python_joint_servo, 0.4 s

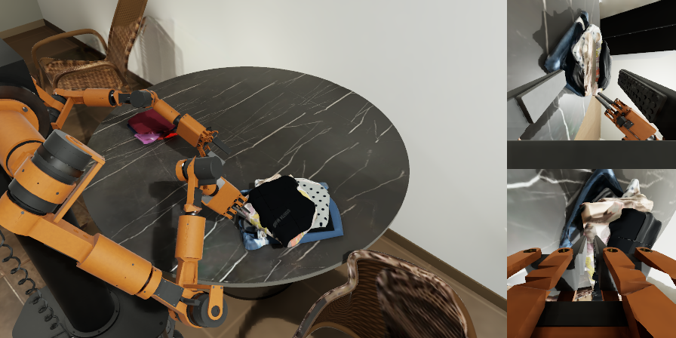R joints 124 -57 -120 -112 28 96 -51, 459 -332 116, 53 -3 -84, 84 -4 54, 9. L joints -114 -97 144 -75 -46 36 -50, 546 -153 161, 26 -87 -42, 3 -43 90, 72. Camera -84 -955 1053, 50 54 -68, 73 -68 0
right.servo_j([2.164, -0.997, -2.089, -1.956, 0.486, 1.681, -0.896])
right.gripper.move(0.009)
left.servo_j([-1.990, -1.696, 2.505, -1.314, -0.806, 0.623, -0.874])
left.gripper.move(0.072)

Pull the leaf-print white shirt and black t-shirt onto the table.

right.servo_j([2.171, -0.999, -2.082, -1.965, 0.492, 1.699, -0.899])
right.gripper.move(0.000)
